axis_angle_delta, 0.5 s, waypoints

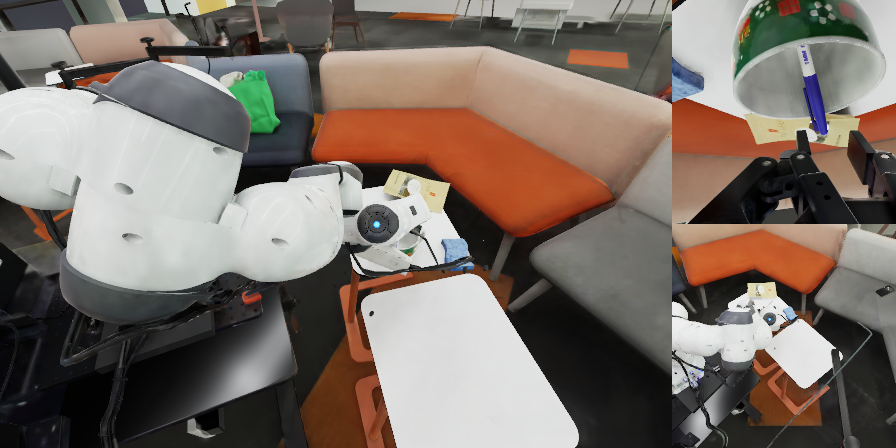R 557 -5 139, 47 57 -67, -69 71 12, 35. Camera 220 -542 738, 20 69 -69, 94 -34 -6

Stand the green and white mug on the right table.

position: -1.3 -1.0 0.7; rotation: -0.02 0.53 -0.85 39.1; gripper: 3.4
